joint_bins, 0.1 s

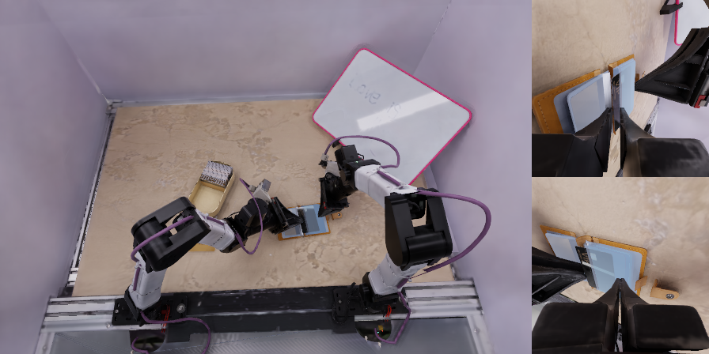R joints 8 97 55 -38 -23 6, 263 -198 28, 7 40 -91, 7 -92 -39, 0. L joints -55 119 46 47 5 -74, 243 -123 22, 43 -78 -44, 3 -48 88, 11. Camera -86 -27 938, 47 0 -88, -4 -100 -2

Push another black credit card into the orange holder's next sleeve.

128 128 128 128 128 128 0 127 121 128 120 127 135 42
